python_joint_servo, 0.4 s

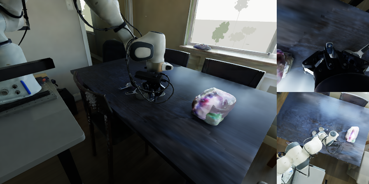R joints -42 51 6 -94 -13 144 -45, 532 -408 59, -4 -4 -100, -29 96 -2, 26. Camera 51 -855 482, 55 66 -50, 77 -64 -1
arm.servo_j([-0.738, 0.891, 0.105, -1.644, -0.218, 2.516, -0.788])
arm.gripper.move(0.026)

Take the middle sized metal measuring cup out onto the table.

arm.servo_j([-0.762, 0.942, 0.125, -1.606, -0.182, 2.533, -0.783])
arm.gripper.move(0.000)
